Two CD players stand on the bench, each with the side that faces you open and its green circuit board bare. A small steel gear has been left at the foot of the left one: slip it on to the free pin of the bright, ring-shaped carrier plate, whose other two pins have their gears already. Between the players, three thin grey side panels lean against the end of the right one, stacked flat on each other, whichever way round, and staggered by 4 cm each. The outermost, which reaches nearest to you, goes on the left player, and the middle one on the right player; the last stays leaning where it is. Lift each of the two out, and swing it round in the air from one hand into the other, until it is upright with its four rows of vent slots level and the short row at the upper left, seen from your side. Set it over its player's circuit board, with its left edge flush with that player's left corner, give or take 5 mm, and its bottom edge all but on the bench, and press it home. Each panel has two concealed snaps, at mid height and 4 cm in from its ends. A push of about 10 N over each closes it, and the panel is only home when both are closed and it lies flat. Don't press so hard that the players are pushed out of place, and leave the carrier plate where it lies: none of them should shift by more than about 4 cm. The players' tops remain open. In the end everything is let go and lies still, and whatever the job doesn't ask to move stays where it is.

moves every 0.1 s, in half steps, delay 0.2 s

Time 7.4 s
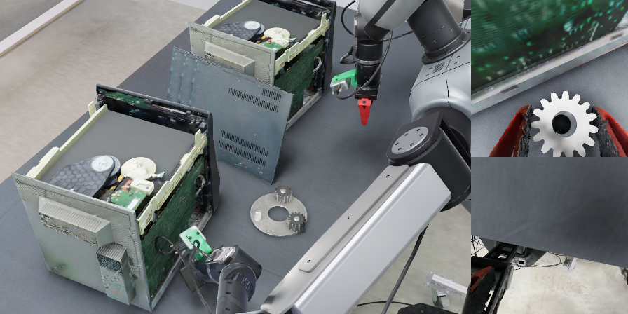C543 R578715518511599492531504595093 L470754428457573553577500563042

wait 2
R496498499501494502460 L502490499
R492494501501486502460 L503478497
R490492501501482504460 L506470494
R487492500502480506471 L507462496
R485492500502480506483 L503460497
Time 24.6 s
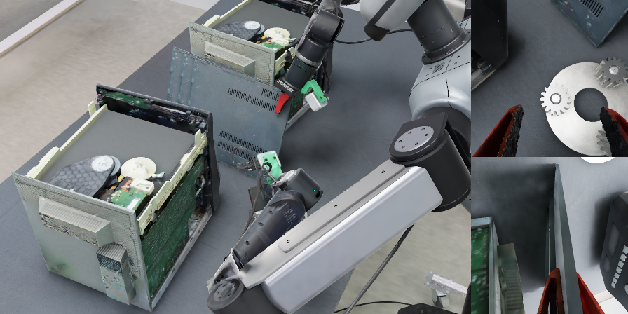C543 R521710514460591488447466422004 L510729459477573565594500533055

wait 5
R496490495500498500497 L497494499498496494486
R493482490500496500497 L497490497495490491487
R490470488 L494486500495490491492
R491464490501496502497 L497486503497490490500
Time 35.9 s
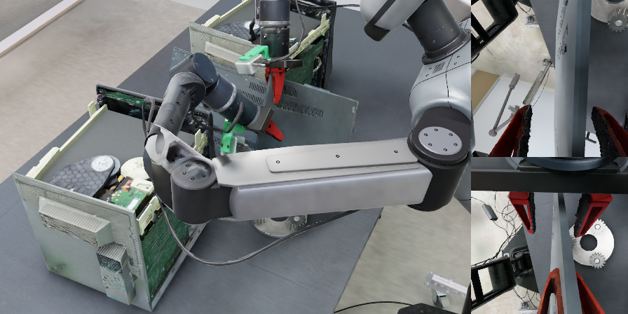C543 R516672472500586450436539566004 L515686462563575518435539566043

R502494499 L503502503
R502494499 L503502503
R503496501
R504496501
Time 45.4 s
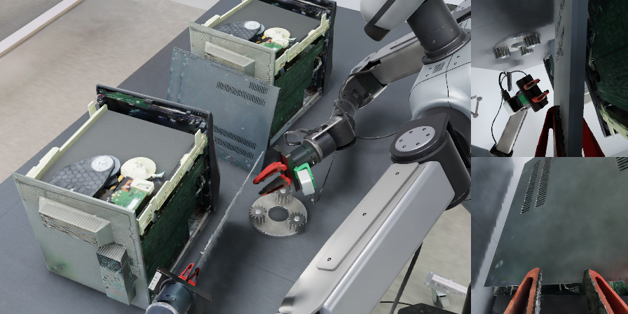C543 R507721460419519445473404505031 L476720406526535590413467537004

R489508472504500507500 L491496505
R490506476504500507500 L491496505
R491504478504500507500 L492496502
R493504479504500507500 L490494503504500499496
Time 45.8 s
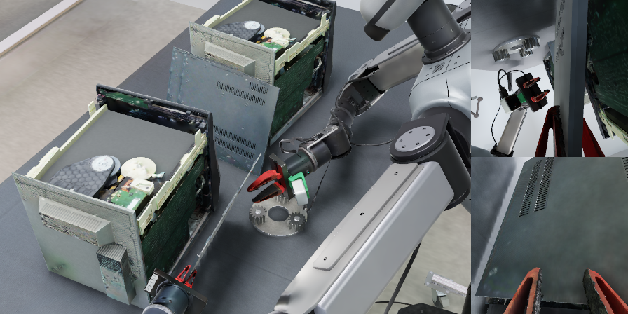C543 R503723456418518446478402501031 L475721406526534590413467538004

R494504481502500506500 L493492504
R497504484 L493492504
R497504484501500504500 L493490504
R497502484504500505500 L493492504
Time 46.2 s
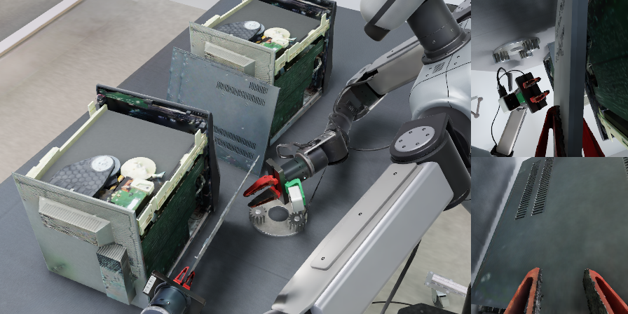C543 R501724454417517447481402499031 L474722406526534590413467538004

R497502484504500505500 L494490506
R498502486 L494490506
R498502488501500504500 L493490504
R498502488502500506500 L491490505
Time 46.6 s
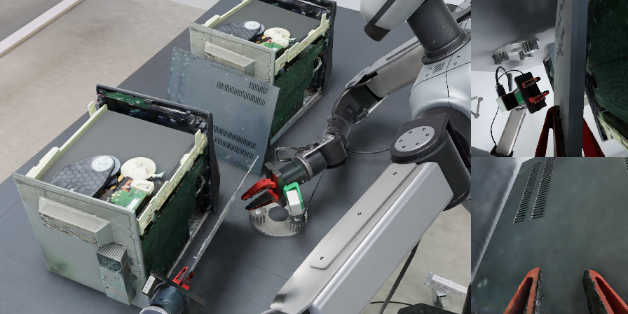C543 R500725453417516447483402497031 L473723406526534590413467538004

R498502488 L493490504
R498502488 L494490506
R500500487501500504500 L494490506
R501500489 L493490504
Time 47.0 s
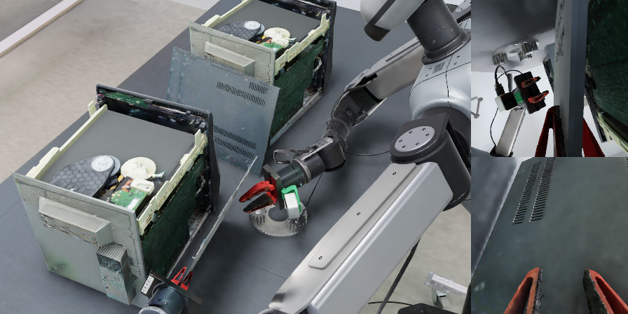C543 R499726452416516448484401496031 L473723406526534590413467538004

R501502489 L493488504
R499502490503500503500 L493488504
R499500490 L493488504
R501500489 L493488504
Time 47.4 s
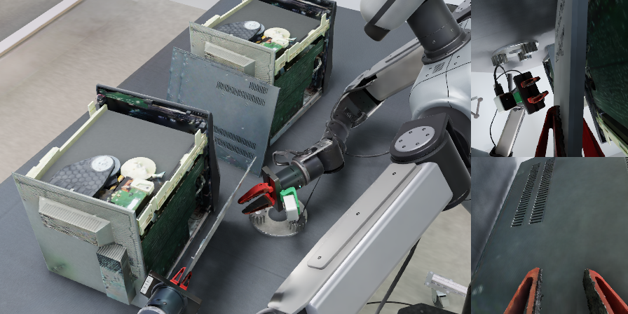C543 R498726451416515448485401495031 L472724406526534590413467538004

R501502491 L493488504
R499502492501500504500 L493490504
R499502492 L495494504
R501502489 L497498503
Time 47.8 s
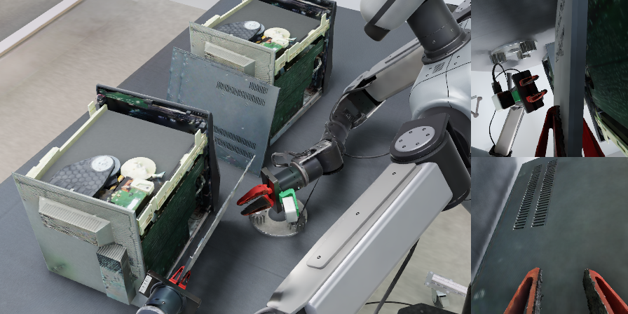C543 R497726450416515448486401494031 L472723407526533590413467537004

R501500489501500504500 L497500503
R503498491
R504500492
R504500492
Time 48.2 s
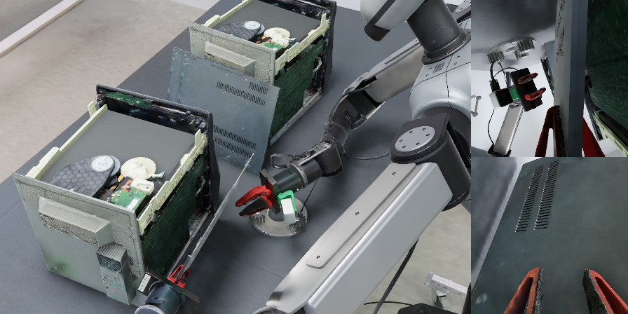C543 R497727450416514448487401493031 L471723407526533591413467537004

R504500492
R504498492
R503500495
hold
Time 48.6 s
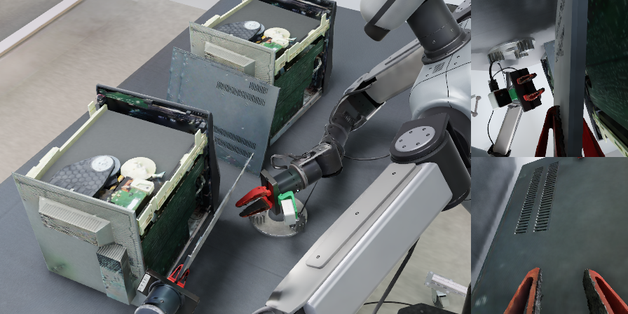C543 R497727449415514448488401493031 L471723407526533591413467537004

hold
hold
R493500504500500500469 L494502502
R487500506500500500469 L490502503
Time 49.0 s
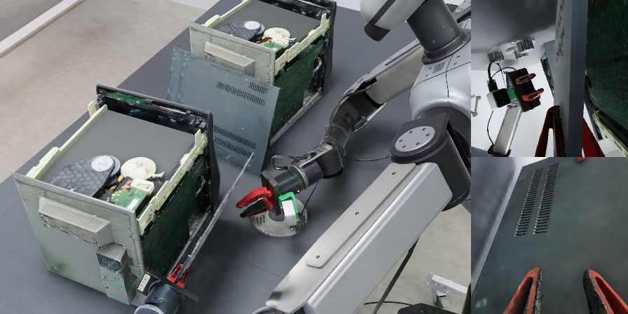C543 R497727449415514448488401493031 L471723407526533591413467537004

R482498510500500500482 L489504506
R483496507 L493502504
R483494507 L493504504
R485496507 L492504502
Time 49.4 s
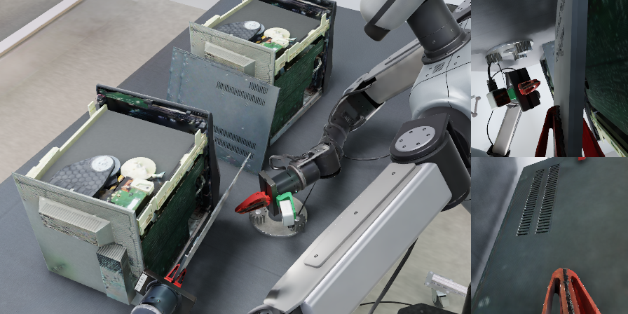C543 R496727449416514448488401493000 L469723408526533591413467537004

R483496507 L492504502
R485496507 L495502504
R485496507 L495502504
R489496504 L497502503
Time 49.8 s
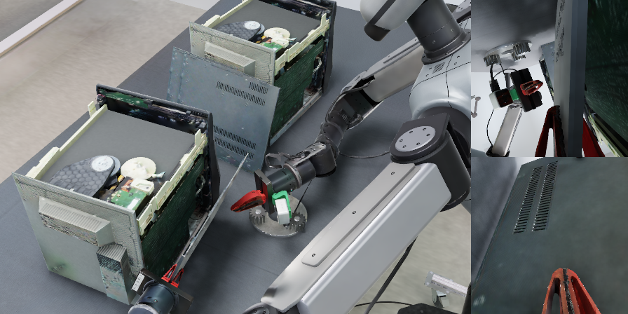C543 R493727451416514448488401493000 L468724408526533591413466537004

R490496503 L496504501
R490496503 L496504501
R490496503 L496504501
R489498506 L497502503
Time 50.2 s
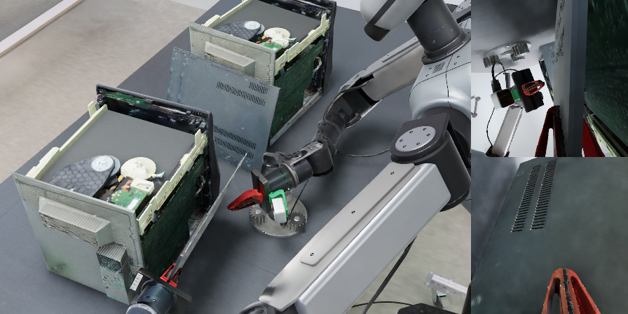C543 R492727451416514448488401493000 L467724409526533591413466537004

R491496505 L496502501
R491496505
R491496505 L498502501
R491496505 L496502501
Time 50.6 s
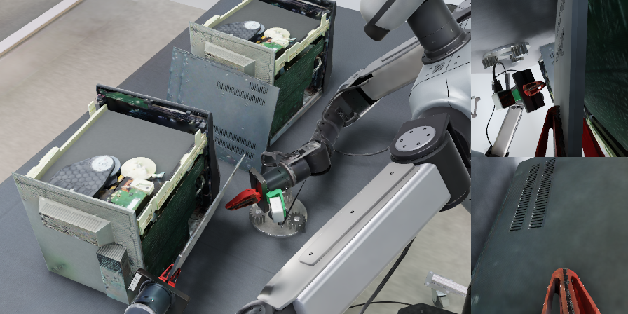C543 R491727452416514448488401493000 L467724409526533591413466537004

R492496502
R492498502 L498502501
R492498502 L498504501
R493496504 L498504501
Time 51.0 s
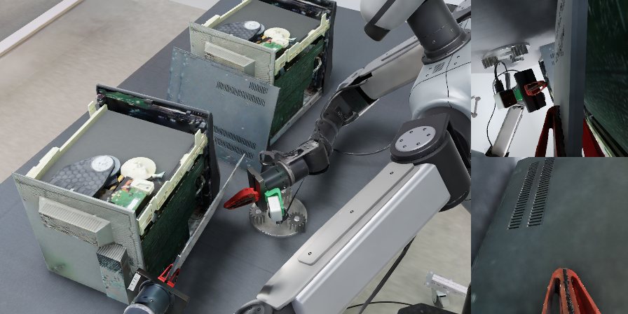C543 R490727452416514448488401493000 L466725409527532591413466537004

R493496504 L498506501
R491496505 L498506501
R491498505 L498506501
R492496502 L498506501
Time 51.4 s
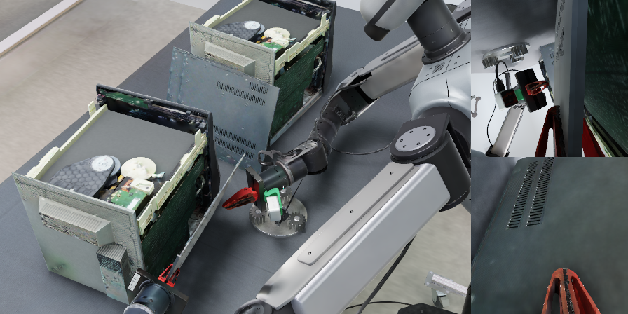C543 R489727452416514448488401493000 L466725409527532591414467537004

R494496502 L498506501
R496496501 L498504501
R496496501
R496496501
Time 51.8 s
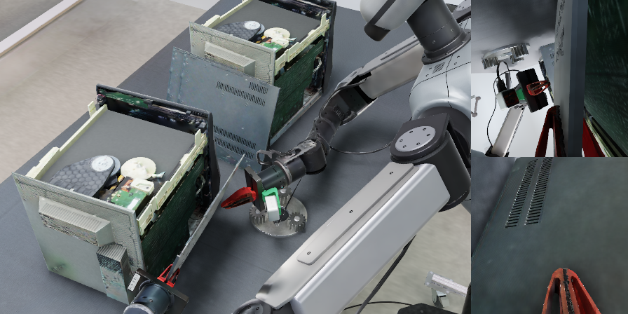C543 R488727453416514448488401493000 L466725409527532591413467537004

hold
hold
hold
hold
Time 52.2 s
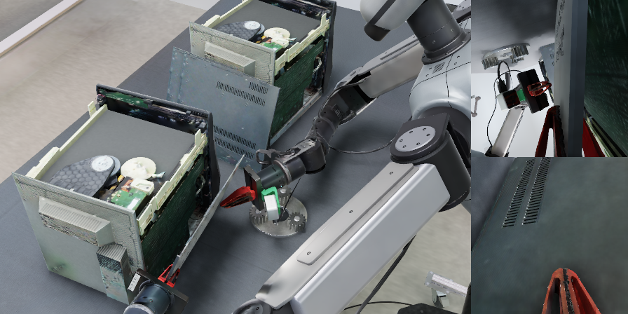C543 R488726453416514448488401493000 L466725409527532591413467537004

L499500498501500502522
L499500496501500502522
L500500485500500500517
L500498473
L502498466
L502496466
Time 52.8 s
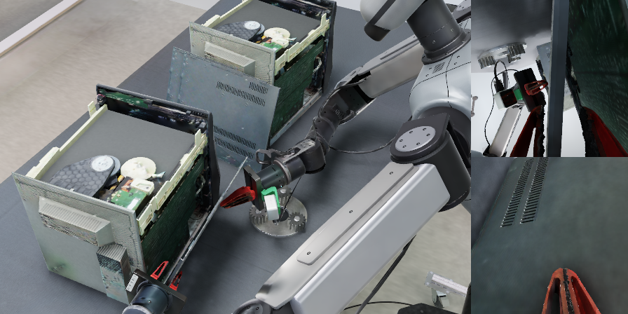C543 R488726453416514448488401493000 L465724409526531592413466536025

L499496463
L497494463
L495494464
L495494464
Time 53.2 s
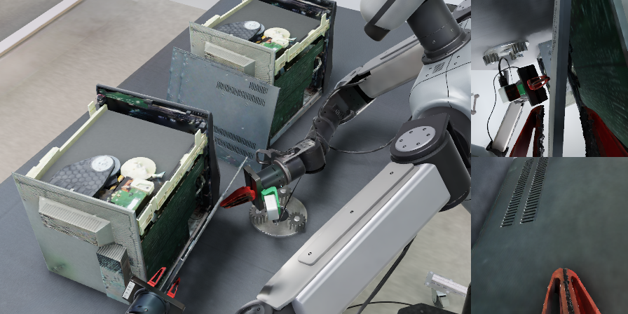C543 R488726453416514448488401493000 L464723404526531592413466536025

L493494464
L495492466
L497494470
R493498504 L497494471
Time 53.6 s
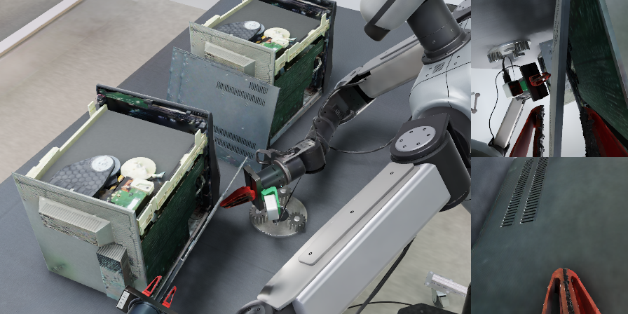C543 R488726453416514448488401493000 L463722398526531592413467536025

R487498506 L497494471
R476496512 L499494469499500503500
R471494515 L500494466501498504500
R473494515 L502496468
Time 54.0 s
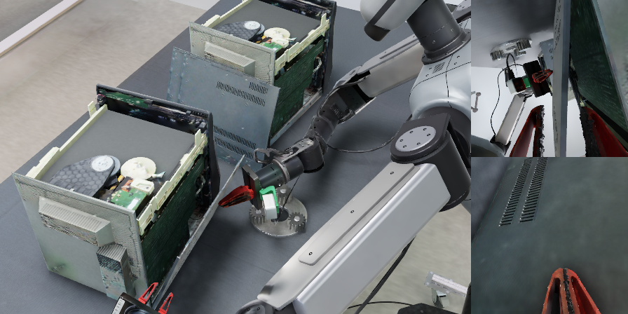C543 R486726453416513448488401494000 L462720393526531592413466536025

R473494515 L510502474503492503500
R473494515 L519508481508486504500
R475494514 L527512481509486501500
R476496516502502499500 L530514488507488502500
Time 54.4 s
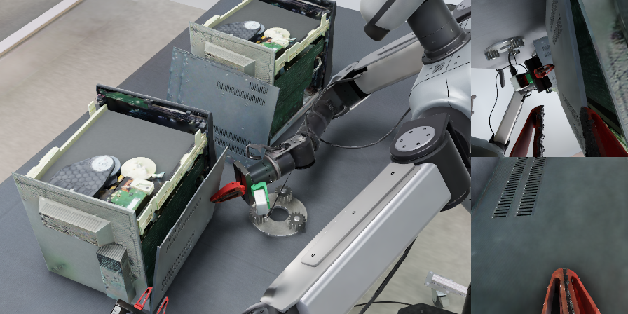C543 R482725456416514448488401494000 L461718390520527594413461530025

R478500515502502499500 L529516497505488503500
R483502514 L525512498502494499500
R482502523504506501500 L520508496499498498500
R484504528504508501500 L512506498500498500500
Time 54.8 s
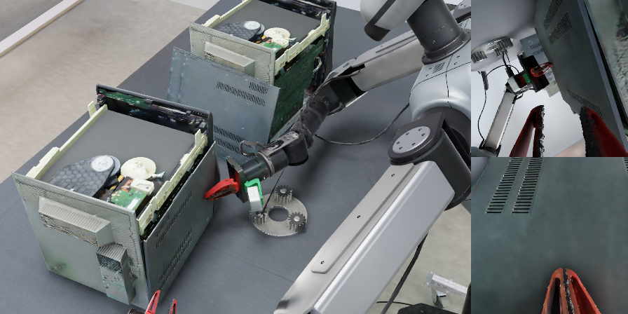C543 R478724457416514447488401494000 L464719389510522597411458519025

R481504533507508502500 L514506498
R480504536507510502500 L514508498500500500500
R478504536507510502500 L512506498
R479506538506510500500 L512508498500500500500
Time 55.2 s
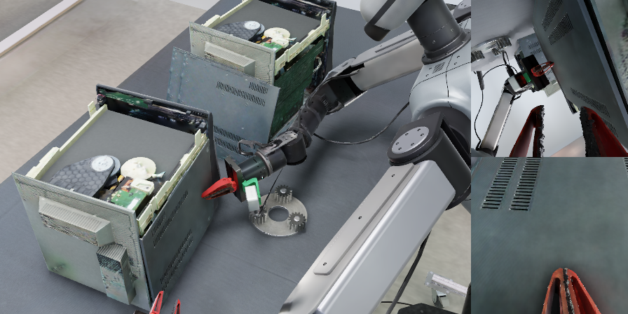C543 R477724457416514448488401493000 L465720390508520598411458516025

R477506541506510500500 L511506496
R478506543507510502500 L511506496
R475506546507512502500 L511504496498500501500
R473506548509512501500 L510504497
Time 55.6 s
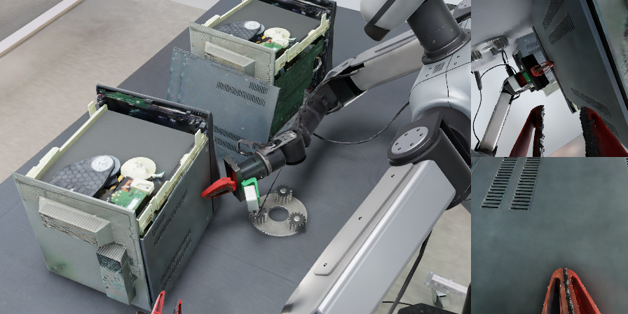C543 R477724457416514448488401493000 L466720390507519598411457515025

R474506550509514501500 L511506496
R473506553509514501500 L509506495
R471506553509514501500 L510504497
R471506555509514501500 L510504497
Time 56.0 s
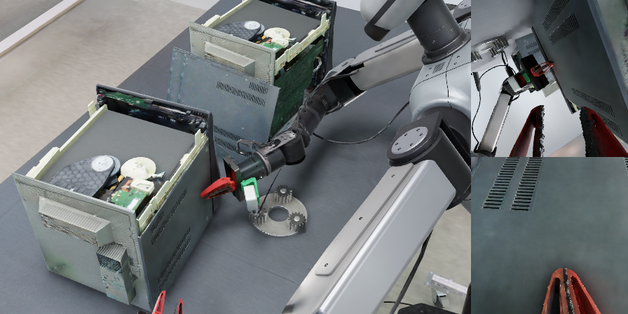C543 R477724457416513448488401493000 L466720390506519598411457514025

R470506558509516501500 L510504497500500500500
R469506560511516501500 L508504498
R469508560511516501500 L506504498
R467506563511516501500
R466506565511516501500
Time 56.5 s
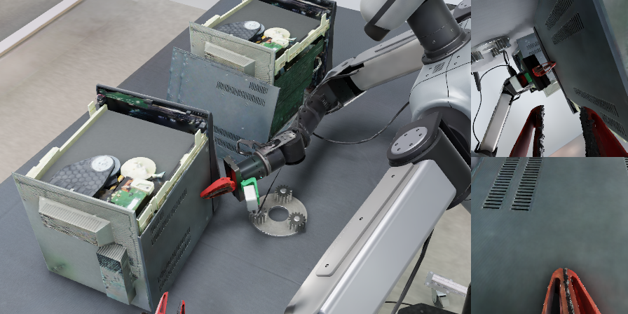C543 R477724457416514448488401493000 L467721390506519598411457514025

R466506565511518501500
R465506568511518503500
R463506568511518503500
R464508570511518503500
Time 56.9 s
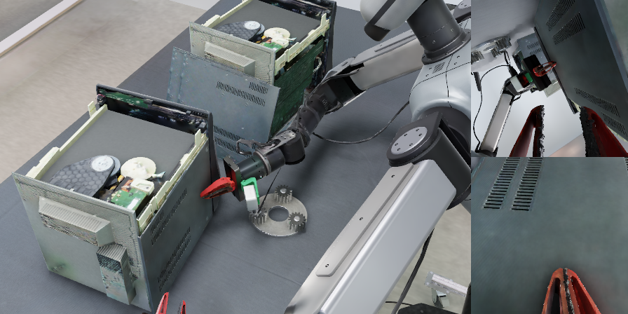C543 R477724457416514448488401493000 L468721390506519598411457514025

R462508573511520503500 L501500502
R462508573511520503500
R462508573511520503500
R462508573511520501500
R462508573513520500500
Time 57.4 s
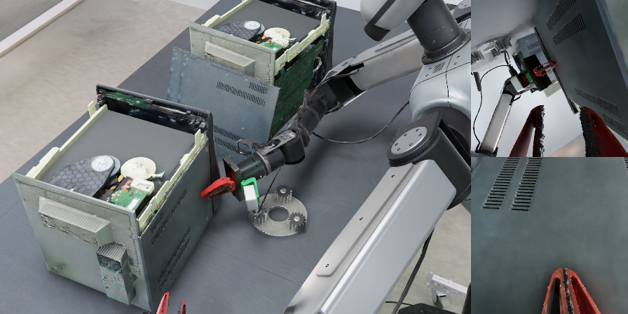C543 R477724457416513447489401493000 L468721390506519598411457514025

R462508573513520502500
R462506573511520501500
R462508573511520501500
R462508573511520501500
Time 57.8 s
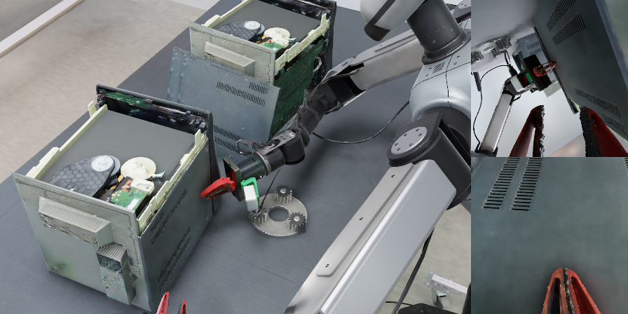C543 R477724457416513447489401493000 L468721390506519598411457514025

R462508573511520501500
R467506563509518501532 L501500504503496501474
R475506552509516501532 L501502510505494503474
R480500542509512503524 L504504511504494501487
R483486533508508506506 L504504513504494501500
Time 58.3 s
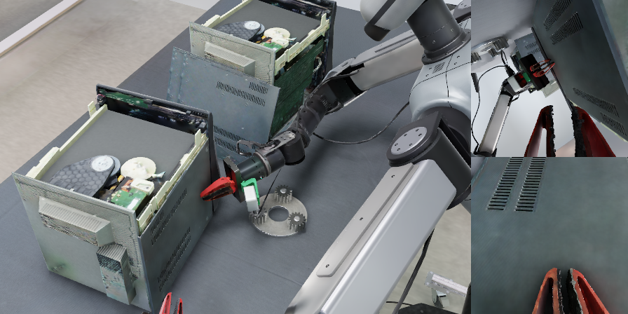C543 R477726457416515448487401494017 L467721391504518598411456512007

R488484523504506505500 L504502513504492501500
R493484513503504503500 L504502511504492501500
R500488506503502503500 L506502511503494501500
R508492498501500502500 L504504511503494501500
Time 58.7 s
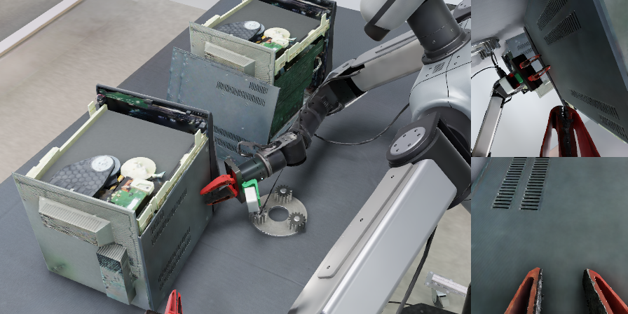C543 R478726458416515449487401493030 L468722393498515599411454505000

R516496491 L504502511504494501500
R519502488498498501500 L504504511504494501500
R526504490 L504504513504494501500
R532506494 L504504513504492501500
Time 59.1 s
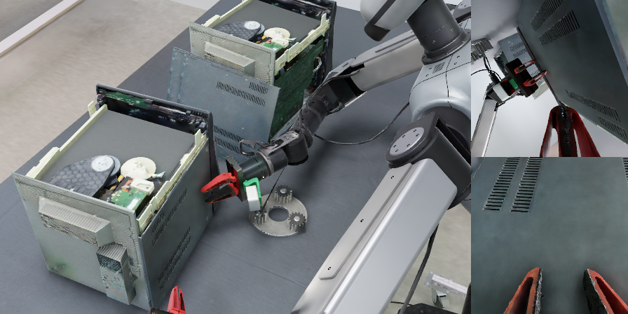C543 R478723457415514449488401493031 L468722396494512599412453500000

R537506499501500497500 L505504515504492501500
R533510506 L504502513502494499500
R531508513503500497500 L504502511502494499500
R531506518 L501500510504494501500
